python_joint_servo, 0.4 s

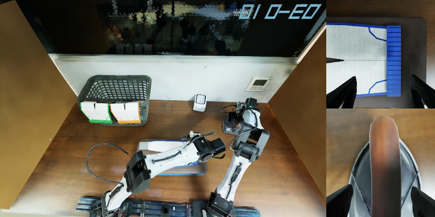R joints -29 135 113 -42 -8 -14, 510 -502 66, 46 -9 -88, -21 -98 -1, 76. L joints -69 127 122 -76 -25 -68, 237 -157 148, 43 3 -90, 3 -100 -2, 67. Camera -63 -19 862, 65 2 -76, 1 -100 -2
right.servo_j([-0.511, 2.364, 1.981, -0.736, -0.147, -0.248])
right.gripper.move(0.076)
left.servo_j([-1.209, 2.224, 2.130, -1.327, -0.432, -1.188])
left.gripper.move(0.067)

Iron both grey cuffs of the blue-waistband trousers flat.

right.servo_j([-0.515, 2.318, 1.988, -0.771, -0.143, -0.263])
left.servo_j([-1.211, 2.253, 2.137, -1.304, -0.429, -1.187])
